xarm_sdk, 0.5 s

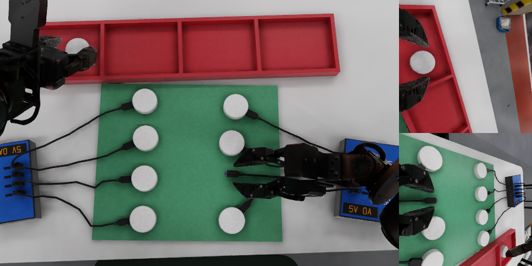R 398 -77 28, 5 74 -67, 100 -6 1, 29. L 649 249 39, 60 -16 -78, -25 -97 0, 58. Camera 298 4 842, 21 -1 -98, 1 -100 1
right.set_servo_cartesian([397.8, -76.8, 27.7, 179.5, -48.1, 86.8])
right.set_gripper_position(263)
left.set_servo_cartesian([649.3, 249.3, 39.3, 179.9, -38.5, -14.4])
left.set_gripper_position(525)

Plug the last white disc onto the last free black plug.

right.set_servo_cartesian([396.9, -76.5, 16.8, 179.7, -47.7, 86.6])
right.set_gripper_position(9)
left.set_servo_cartesian([646.9, 248.3, 25.4, 179.9, -38.3, -14.4])
left.set_gripper_position(306)
